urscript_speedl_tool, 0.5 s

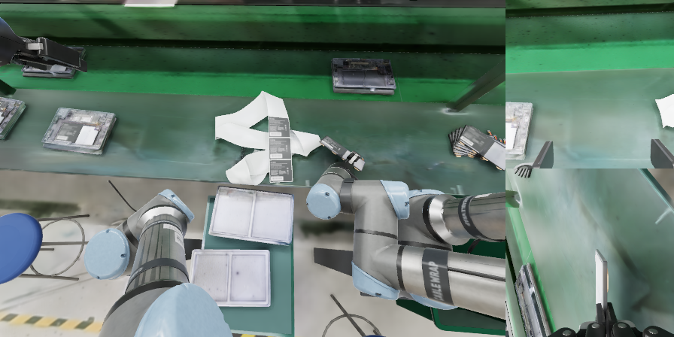R 301 666 259, 52 64 57, -42 77 -48, 5. L -403 322 348, 3 88 48, 100 1 -9, 87. Camera 753, -3 94 34, 100 4 0

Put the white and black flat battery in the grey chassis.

speedl(in_tool([0.039, -0.126, 0.045, 0.19, -0.17, -0.12]), a=5) # right
rq_move(255) # right
speedl(in_tool([0.000, 0.000, 0.000, 0.00, 0.00, 0.00]), a=5) # left
rq_move(1) # left
